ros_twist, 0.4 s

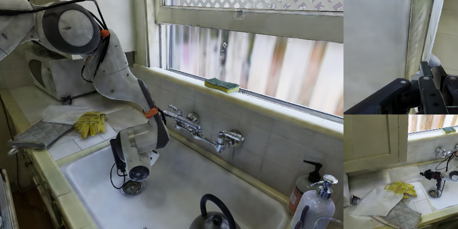R 588 206 8, 48 86 -16, -1 19 98, 9. Camera 169 -542 554, 58 67 -47, 76 -65 1

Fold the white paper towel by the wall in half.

twist: {linear: {x: -0.001, y: 0.012, z: 0.038}, angular: {x: 0.35, y: 0.01, z: 0.00}}
gripper: {position: 0.000}
